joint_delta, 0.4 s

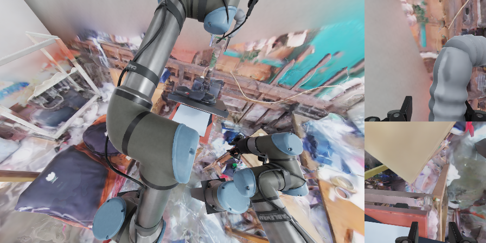R joints -88 -36 -149 -67 96 120, 227 -349 160, 28 10 -95, -86 48 -20, 39. L joints -120 -125 -26 -57 92 90, 691 -289 662, 76 -42 -49, -43 24 -87, 58. Camera 53 5 747, 55 -12 -83, -12 -99 7

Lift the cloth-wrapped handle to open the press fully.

R500500500500500500501 L500483507549500500499
